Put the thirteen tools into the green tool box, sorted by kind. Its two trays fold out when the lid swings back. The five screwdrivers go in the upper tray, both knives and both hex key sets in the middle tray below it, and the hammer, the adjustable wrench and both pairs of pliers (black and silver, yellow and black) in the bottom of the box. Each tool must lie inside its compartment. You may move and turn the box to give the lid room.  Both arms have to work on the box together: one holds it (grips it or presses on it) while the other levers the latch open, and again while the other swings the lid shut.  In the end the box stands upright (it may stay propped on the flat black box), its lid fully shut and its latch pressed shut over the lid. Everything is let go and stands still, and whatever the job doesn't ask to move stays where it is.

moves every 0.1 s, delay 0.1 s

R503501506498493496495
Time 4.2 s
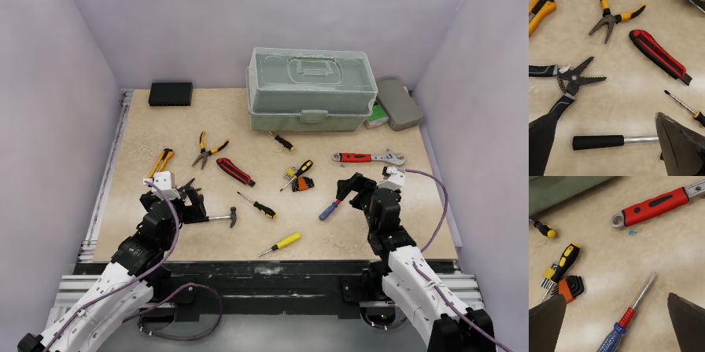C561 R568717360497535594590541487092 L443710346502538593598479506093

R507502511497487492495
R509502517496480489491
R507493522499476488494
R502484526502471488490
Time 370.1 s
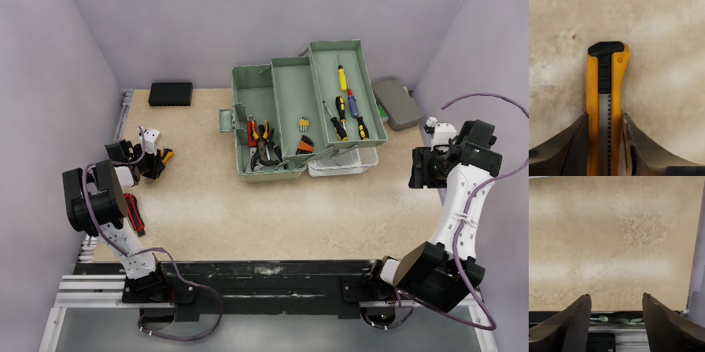C561 R605693349499588548600500502046 L410741389527564572594498467030

L534416512505495504490
L527428516507496504490
L526431515507493503490
L528437512506491503490
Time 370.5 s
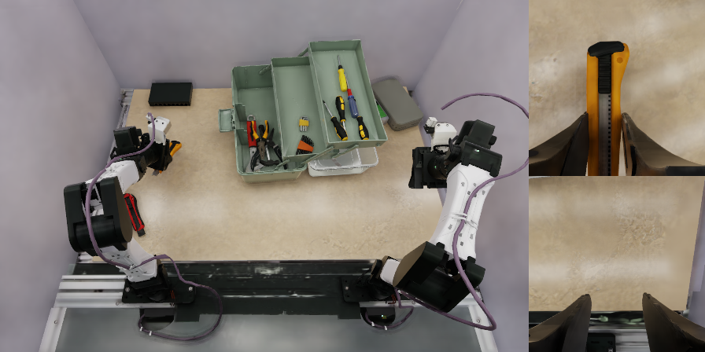C561 R605693349499588548600500502046 L421725391525564573594502466030

L537432512506490504490
L531435514508492503490
L532431515511491503490
L532433514510489503490
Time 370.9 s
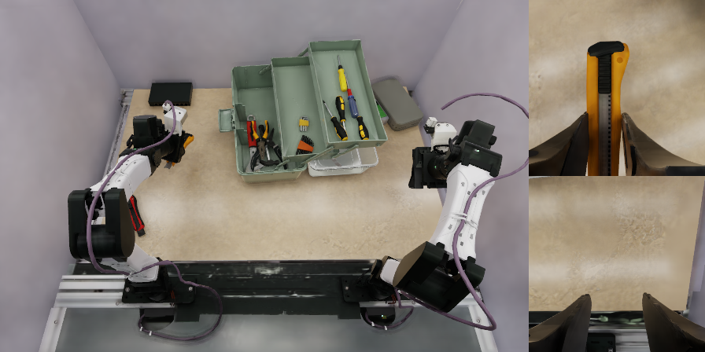C561 R605693349499588548600500502046 L433715393522565573594505467030

L537437513510489503490
L544435513512491502490
L537438513513490501490
L518449510511489500490
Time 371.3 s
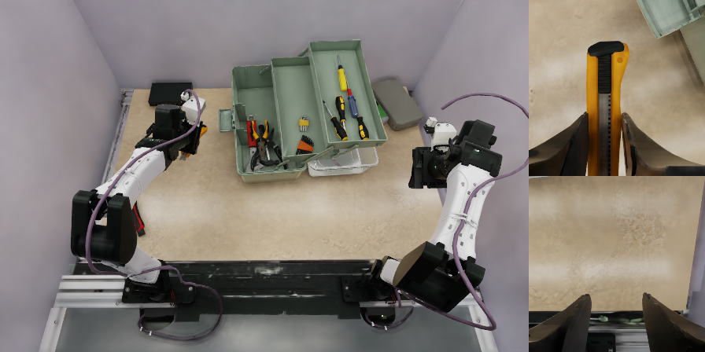C561 R605693349499588548600500502046 L447707395516564575595511471030

L519450511511490500490
L524453512511490500490
L535451513511491501490
L544453514512493500490
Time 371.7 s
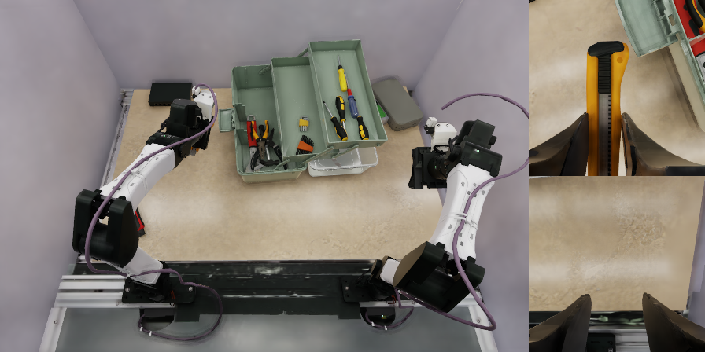C561 R605693349499588548600500502046 L456701396511562578596515475030

L542456513512492500490
L538458512512491500490
L538458511512490500490
L539457512513491499490
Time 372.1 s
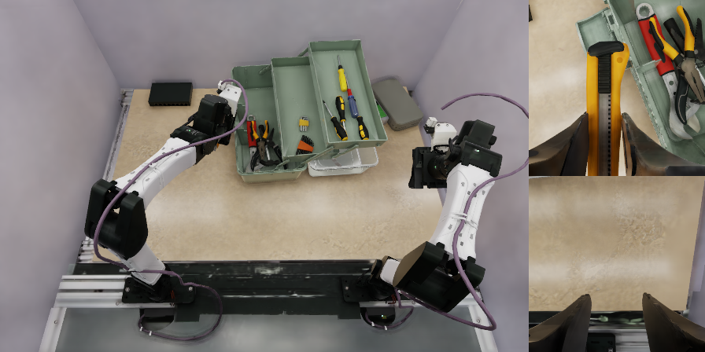C561 R605693349499588548600500502046 L471697398508559580595520476030

L540457511514491499490
L539459510514491499490
L540459509514491499490
L540459509514491498490
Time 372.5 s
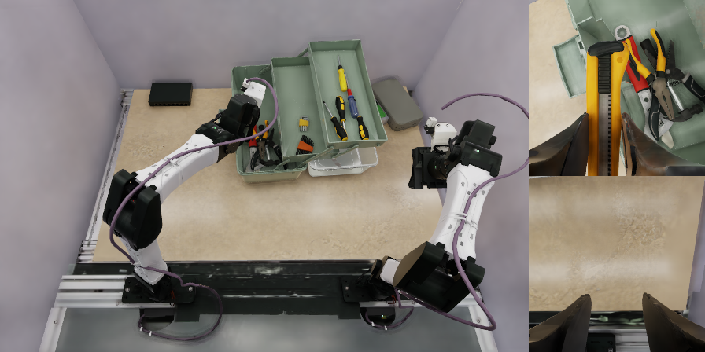C561 R605693349499588548600500502046 L485695400505555584595524479030

L540458508514491498490
L540458507515491497490
L539458506515492497490
L539457504515492497490
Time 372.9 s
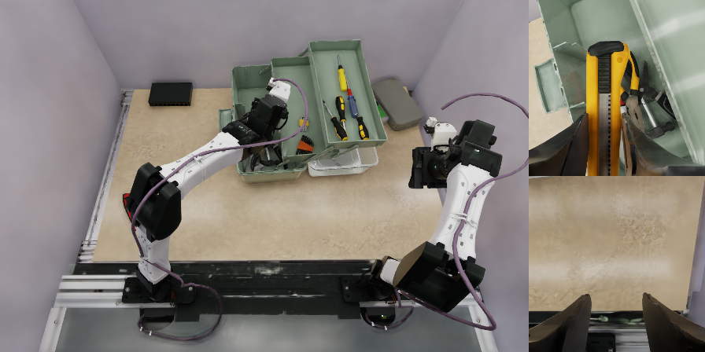C561 R605693349499588548600500502046 L500692401502548587594529482030

L539455503515492497490
L536454503515492496490
L524457501513493496490
L517459500512493496490
